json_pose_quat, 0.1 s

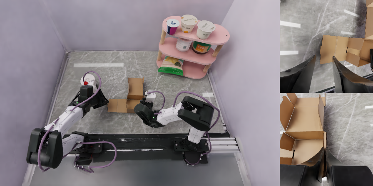R 268 -43 63, 94 3 -35, -1 -99 -12, 6. L 260 210 82, 63 -30 -72, 9 -89 45, 42. Camera -187 17 949, 51 -3 -86, -2 -100 3
{"right": {"position": [0.268, -0.043, 0.063], "rotation": [0.045, -0.821, 0.037, -0.568], "gripper": 0.006}, "left": {"position": [0.260, 0.210, 0.082], "rotation": [0.203, 0.918, 0.121, 0.318], "gripper": 0.042}}

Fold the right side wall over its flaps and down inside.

{"right": {"position": [0.268, -0.046, 0.062], "rotation": [0.066, -0.824, 0.042, -0.561], "gripper": 0.000}, "left": {"position": [0.264, 0.211, 0.086], "rotation": [0.234, 0.907, 0.103, 0.336], "gripper": 0.043}}
